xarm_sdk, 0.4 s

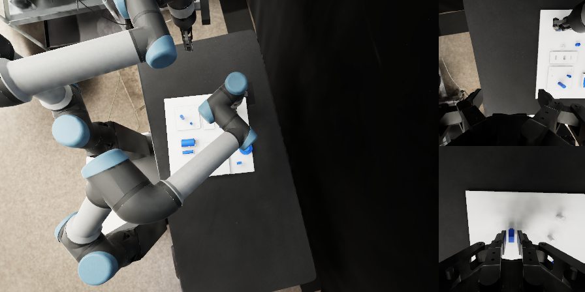R 627 243 38, 0 0 -100, -12 -99 0, 19. L 510 454 301, 0 0 -100, -15 -99 0, 85. Camera 500 -19 1081, 2 9 -100, 97 -25 0
right.set_servo_cartesian([627.1, 242.8, 37.8, 180.0, 0.0, -7.1])
right.set_gripper_position(187)
left.set_servo_cartesian([509.8, 454.4, 300.9, -179.9, 0.2, -8.8])
left.set_gripper_position(849)

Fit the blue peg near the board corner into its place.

right.set_servo_cartesian([627.0, 242.7, 46.0, 180.0, 0.0, -7.1])
right.set_gripper_position(5)
left.set_servo_cartesian([510.0, 454.4, 301.2, -179.9, 0.3, -8.8])
left.set_gripper_position(850)
